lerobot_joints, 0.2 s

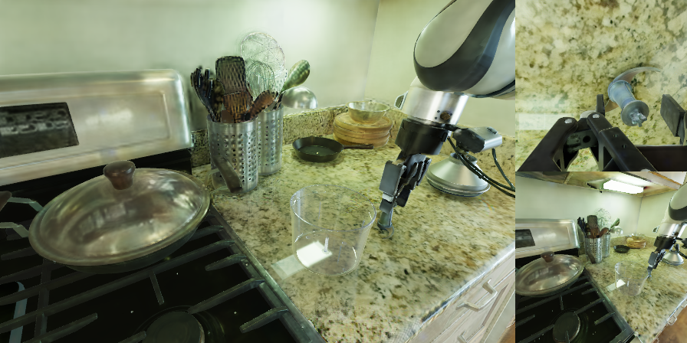R joints -2 10 6 -142 21 152 -26, 476 53 57, 1 19 -98, -19 96 19, 57. Camera 198 500 363, 79 -42 -45, -47 -88 -1
{"j1.pos": -1.9, "j2.pos": 9.9, "j3.pos": 5.9, "j4.pos": -142.1, "j5.pos": 21.4, "j6.pos": 152.2, "j7.pos": -26.1, "grip.pos": 64}

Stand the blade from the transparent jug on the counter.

{"j1.pos": -1.9, "j2.pos": 9.8, "j3.pos": 5.8, "j4.pos": -141.7, "j5.pos": 21.0, "j6.pos": 151.6, "j7.pos": -25.9, "grip.pos": 63}
